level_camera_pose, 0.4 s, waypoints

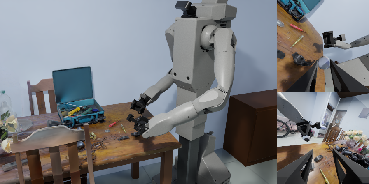R -26 725 1612, -33 -7 -94, -88 -34 33, 56. L 12 743 1489, -13 13 98, 54 -82 18, 34. Base. Head -23 60. Camera 894, 0 34 94, 100 0 0
R494681653467493406412466533056 L503686622487513598554418518034 B500500500 E500500

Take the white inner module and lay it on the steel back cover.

R499680649477489403412459525055 L502683624486501599550414508029
